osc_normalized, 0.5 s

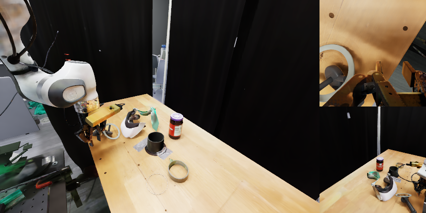R 324 211 54, 0 -2 -100, -86 -51 1, 38. Camera 320 -324 480, 48 75 -46, 85 -52 4

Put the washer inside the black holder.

[-0.368, 0.160, -0.075, 0.004, -0.016, 0.320, 0.15]
